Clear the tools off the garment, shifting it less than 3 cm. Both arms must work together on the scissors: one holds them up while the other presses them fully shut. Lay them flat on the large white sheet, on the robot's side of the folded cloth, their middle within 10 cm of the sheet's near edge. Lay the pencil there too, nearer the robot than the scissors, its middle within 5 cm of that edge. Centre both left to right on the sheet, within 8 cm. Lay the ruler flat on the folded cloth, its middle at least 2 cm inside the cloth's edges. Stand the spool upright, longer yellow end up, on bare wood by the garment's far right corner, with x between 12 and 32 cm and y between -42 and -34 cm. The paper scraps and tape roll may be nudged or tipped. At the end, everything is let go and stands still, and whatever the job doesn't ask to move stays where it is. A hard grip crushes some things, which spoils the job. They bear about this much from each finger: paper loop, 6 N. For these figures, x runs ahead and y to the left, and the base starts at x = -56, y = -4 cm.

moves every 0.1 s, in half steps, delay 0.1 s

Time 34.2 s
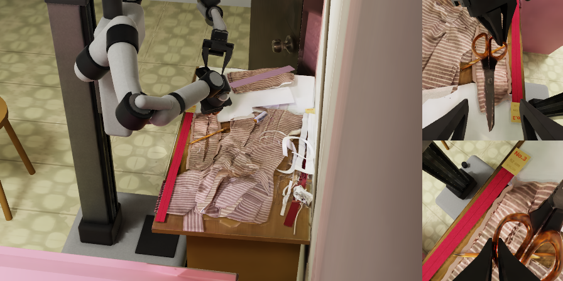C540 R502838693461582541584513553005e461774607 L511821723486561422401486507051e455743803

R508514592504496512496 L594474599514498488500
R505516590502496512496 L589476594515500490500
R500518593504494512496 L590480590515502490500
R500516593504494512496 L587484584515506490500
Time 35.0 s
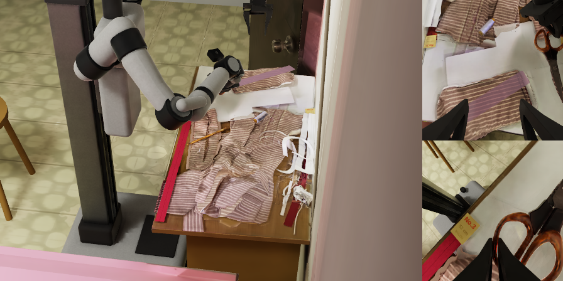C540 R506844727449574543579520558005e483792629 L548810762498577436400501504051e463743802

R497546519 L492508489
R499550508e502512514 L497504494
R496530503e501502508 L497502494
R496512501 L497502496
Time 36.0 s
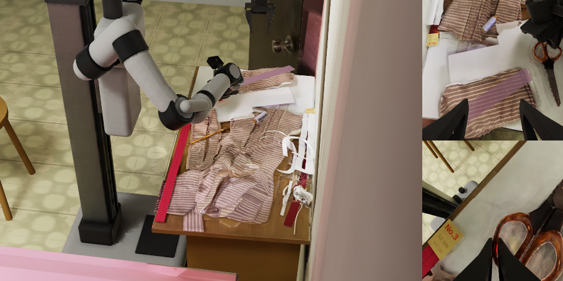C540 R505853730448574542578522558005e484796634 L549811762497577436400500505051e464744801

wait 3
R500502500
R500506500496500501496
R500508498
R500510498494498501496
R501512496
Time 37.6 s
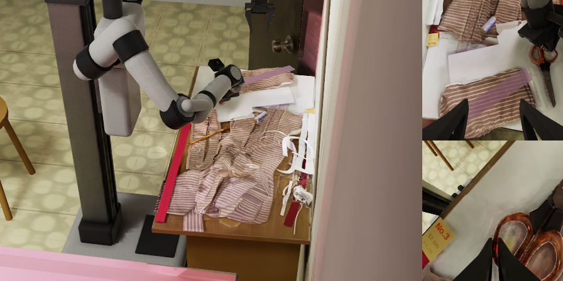C540 R506857731447575541578523558005e485797636 L549811762497577436400500505051e464744801

R500500500500500500496
R500500500
hold
hold
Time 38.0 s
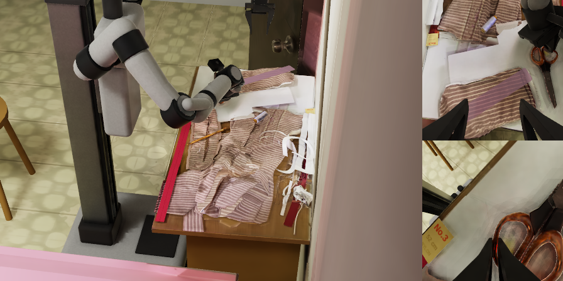C540 R506857731447574541578523558005e485796636 L549811762497577436400500505051e464744801

hold
R500500498
R500498498500500500514
R498498500500500500510
R500500498500500500507
hold
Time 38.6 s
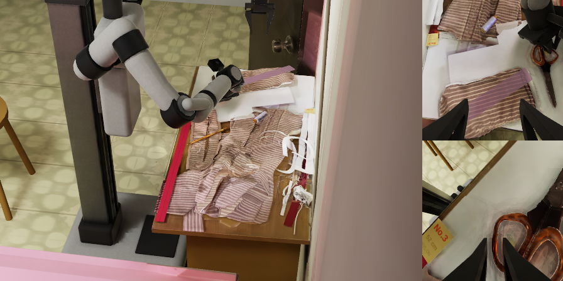C540 R506857731448574541578523558014e485796636 L549811762497577436400500505051e464744801

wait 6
R502492500
R506486497
R509476495
R515468494
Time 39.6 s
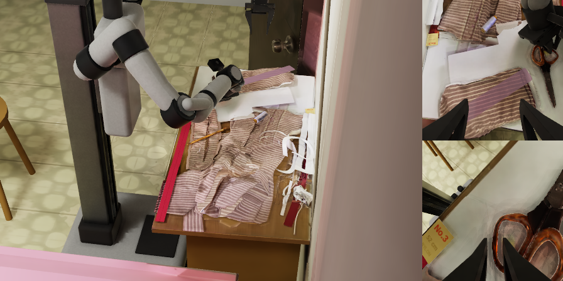C540 R506856731447574541578523559014e485795636 L549811762497577436400500505051e464744801

R528448486
R531434479
R528442468495516497500
R514460458495530493500
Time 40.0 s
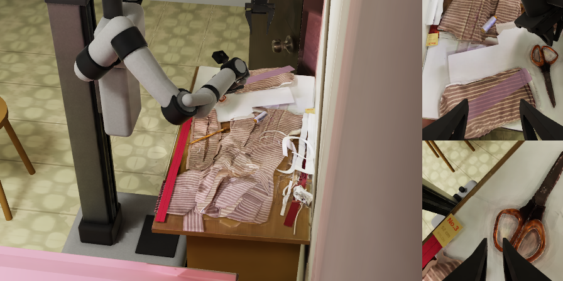C540 R510846729448574542579522558014e485791633 L549811762497577436400500505051e464744801

R500482445492548489500
R497492436492562487500
R492498432492564485500
R488502429492564487500
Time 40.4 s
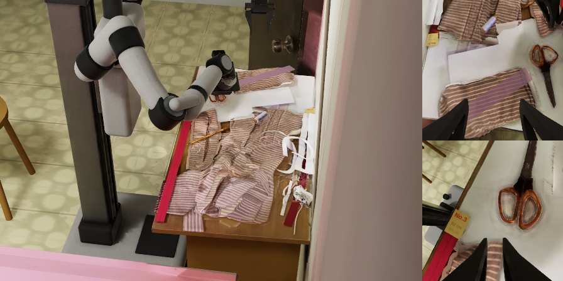C540 R510842719472580553595515526014e477787621 L549811762497577436400500505051e464744801

R486502429492562489500
R486502431492562489500e432506453
R482504432492564489500e436510461
R482502430490562487500
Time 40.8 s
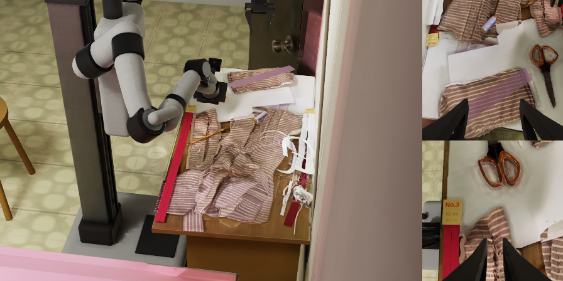C540 R507841707506583555598505481014e463787610 L549811762497577436400500505051e464744801

R482502430492562487500
R487500427494558487500
R503492451492538489500
R504494447501526492500e449454483 Le518460501
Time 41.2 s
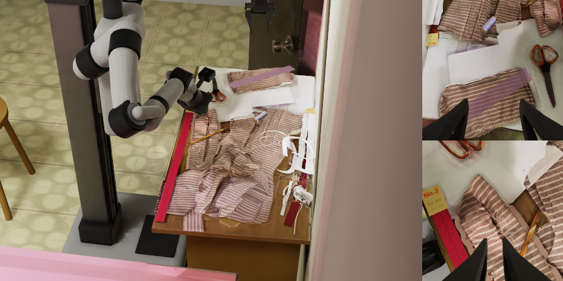C540 R503843695533584544583498444014e453778604 L548811762497577436400500505051e464744801

R505488465503516493500 L502494500e516462500
R493496479500508502500 L508484501e508474503
R496496501 L514482498e505484505
L498508502e507492505
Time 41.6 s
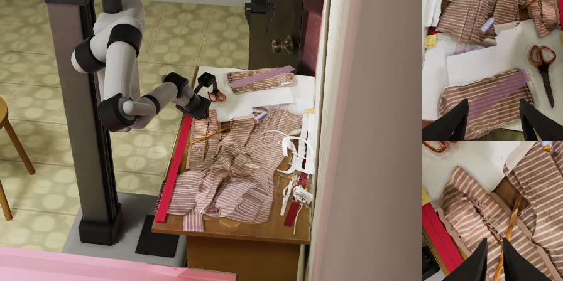C540 R504842688539582541577495436014e448772602 L549810762496577436400501506051e466740801

R500496502 L494514503e507494507
R500496502 L500506500e507494507
R500496502 Le507494507
Le505492507
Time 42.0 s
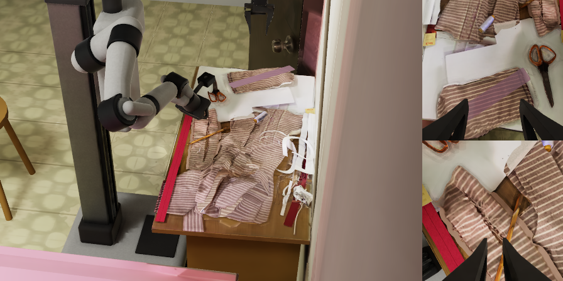C540 R503842689539582542577496436014e448772602 L548811762496577436400500506051e466740801

Le505492507
Le505492507
Le505492507
Le505492507
R499504494493498507500
R494510489484496516500
R496512484479496519500e550450521
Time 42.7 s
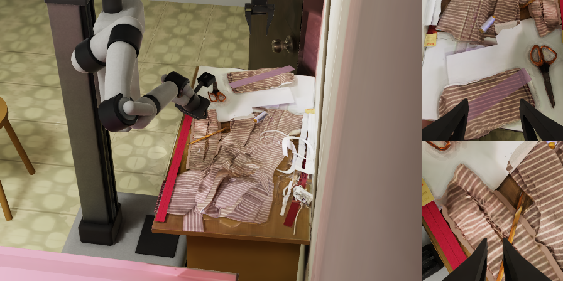C540 R502843688535584540578498437014e450771603 L548811762496577436400500506051e466740801

R498510486479496519500e559430528 Le520460501
R506498485484498514500e562408535 L498496500e524452500
R515484494490500503500e560390540 L502490500
R502486500492502499500 L508486497
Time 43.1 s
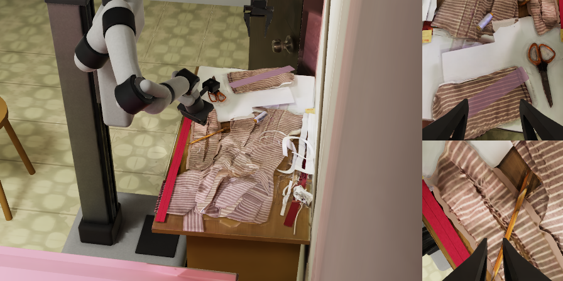C540 R501847686522592532579502438014e461758610 L548812762496577436400499505051e468736800

R514488496488506500500 L496508501e507490505
R525500488484510502500e580372618 L492522503e509494507
R520498485482510503500e562410604 L498512502
R514496496486510504500
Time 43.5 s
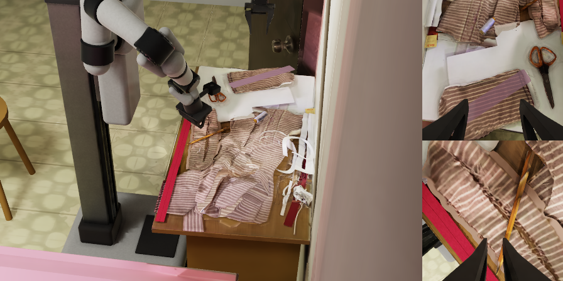C540 R500848684519595524573502432014e473735627 L548811762496576436400500506051e468735800

R502508490485512508500e538468565
R499514482483516511500e536472563
R504510485485514508500e533478558
R507502495492506503500e521488531
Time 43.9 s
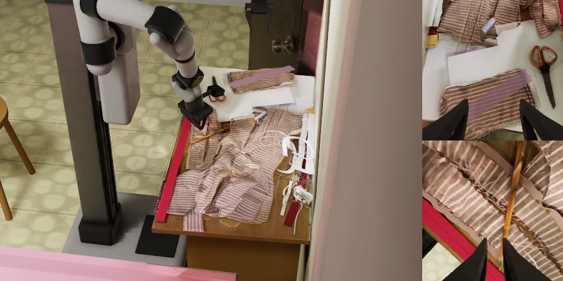C540 R500850683514598514565502424014e478729639 L549811762497577436400500506051e469735800

R502502488e514494510
R502498490e510496501
R504498489e510494499
R504498489e510494501
R505498491e510494501
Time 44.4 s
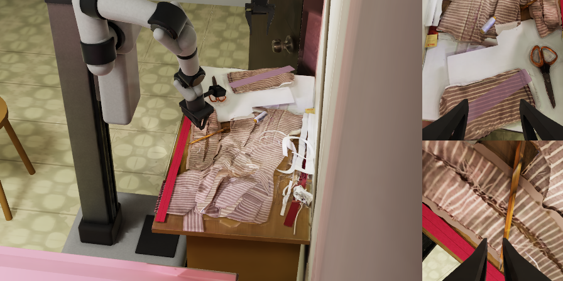C540 R500850683513598512564501423014e480728643 L549811762496577436400500506051e469735800

R503498492e510496499
Re510498499
Re510498499
R499502496500500500506
R501504494500500500506
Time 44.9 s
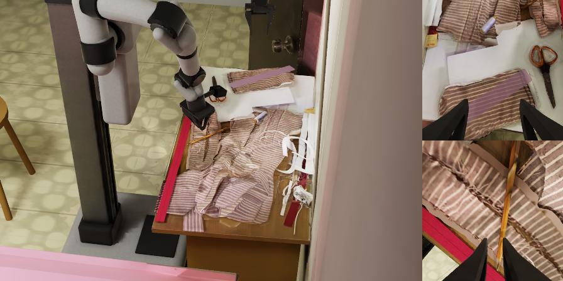C540 R500850683514598511564500423015e480728643 L549811762496577436400500506051e469735800

R501506494
R501506496
R498506498
R498506498
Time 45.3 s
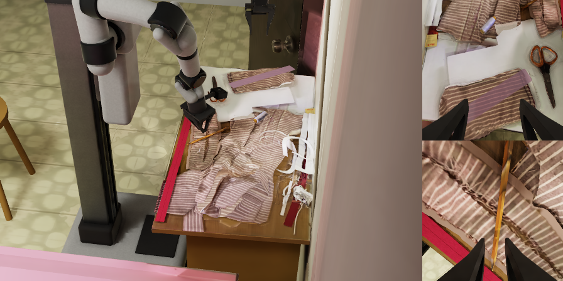C540 R501851681514598510564499423019e480728643 L549811762496577436400500506051e469735800

R500508498
R500508498
R500508498
R500504500
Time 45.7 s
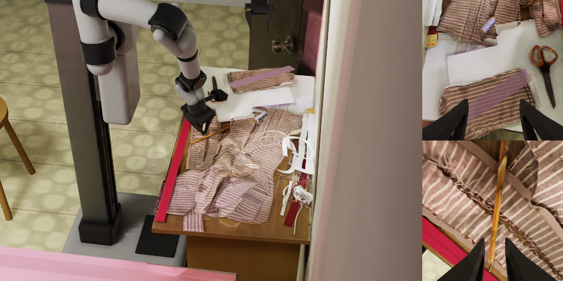C540 R501852680514599510564499423019e480729642 L549811762496577436400500506051e469735800

R500506500
R498508502
R498510502
R496510503
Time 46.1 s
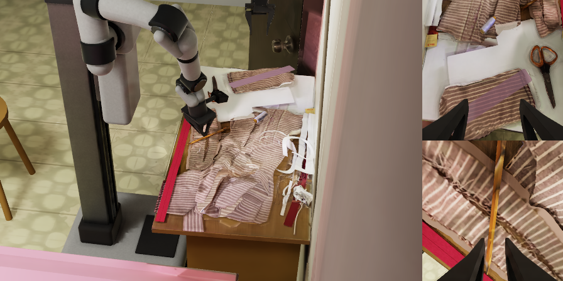C540 R501853679514598510564499423019e480730642 L549811762496577436400500506051e469735800

R499510504e505516491
R498510502e504516489
R501510504
R504508501
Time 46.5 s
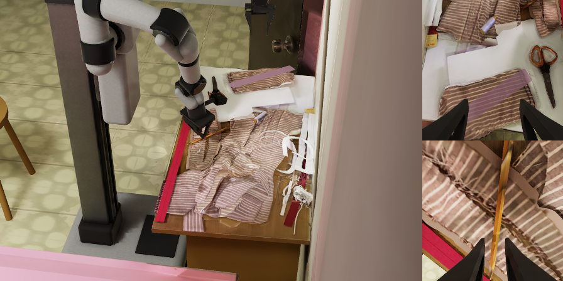C540 R501856680513598512564501423019e481732641 L549811762496577436400500506051e469735800

R503504504
R501504504
R503506504
R503508504
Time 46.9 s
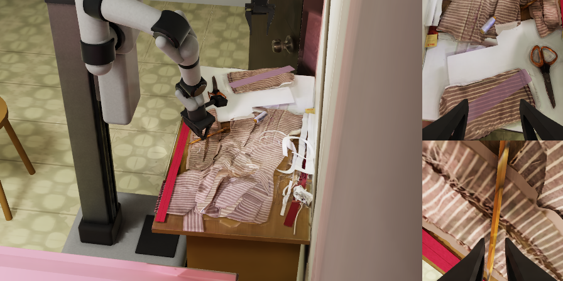C540 R501857679513599511564500423019e482733641 L549811762496577436400500506051e469735800

R501508504
R501508504
R503508504
R501506504
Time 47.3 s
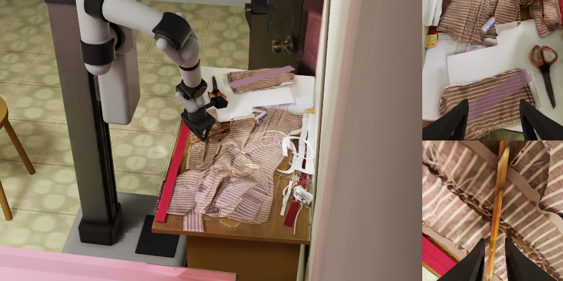C540 R501858679513599511564501423019e482735641 L549811762496577436400500506051e469735800

R500506502
R498508502
R500500500
hold
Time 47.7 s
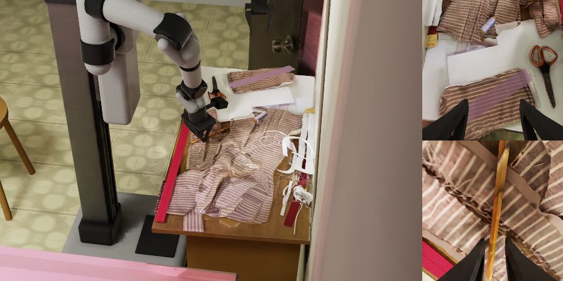C540 R501859679513598511564500423019e483735641 L549811762496577436400500506051e469735800

hold
hold
R498502500500500500481
R500502500500500500481
R498504500500500500493
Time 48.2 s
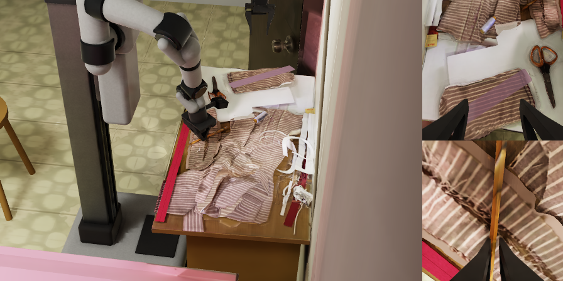C540 R502859679514598511564500423004e483735641 L549811762496577436400500506051e469735800

R496504501
R496502503
R496502503
R496502501
R496502503
R496502503
R496502501
R496502503
R496502503
R496496501
R496490503
R498476500
R498464502
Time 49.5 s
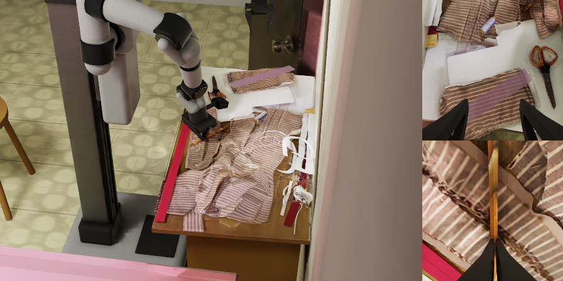C540 R502858679514598511564500424001e482735641 L549811762496577436400500506051e469735800

R504456499
R508454501
R507468503
R504484501e493494491
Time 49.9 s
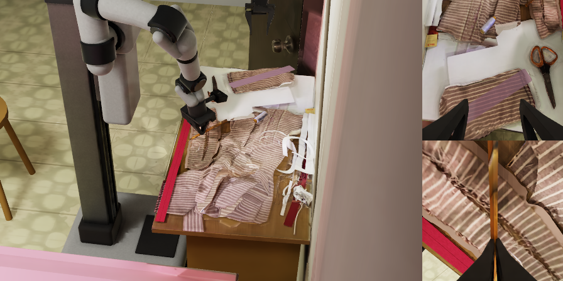C540 R501852679514598511565499424001e480729641 L549811762496577436400500506051e469735800

R501492504e497500490
R503494506
R501496504
R503494504
